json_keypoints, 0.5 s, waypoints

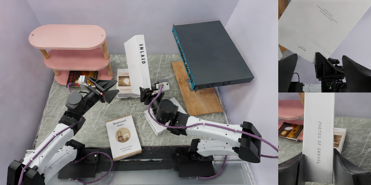R 253 -41 302, 95 32 3, 32 -93 -18, 39. L 254 105 310, 76 -65 4, -4 1 100, 83. Camera -179 8 966, 52 -2 -85, -2 -100 2
{"right": {"points": [139.8, -79.1, 299.0, 244.1, -13.3, 307.4, 262.8, -67.9, 297.2]}, "left": {"points": [163.1, 182.4, 305.8, 252.4, 105.4, 362.0, 256.4, 103.9, 258.9]}}

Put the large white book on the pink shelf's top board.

{"right": {"points": [140.4, -78.7, 295.6, 248.7, -23.6, 281.7, 260.2, -59.3, 311.1]}, "left": {"points": [164.0, 174.4, 300.7, 260.1, 105.2, 355.8, 262.8, 103.9, 252.5]}}
